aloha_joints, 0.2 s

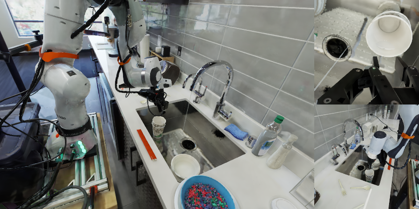R joints 28 18 -17 -146 -39 172 33, 467 104 200, 21 -13 -97, -28 94 -19, 32. Camera 105 -601 774, 35 76 -55, 92 -39 5
[0.492, 0.306, -0.294, -2.549, -0.678, 3.002, 0.573, 0.37]

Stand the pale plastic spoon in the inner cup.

[0.461, 0.218, -0.204, -2.606, -0.603, 3.001, 0.510, 0.36]
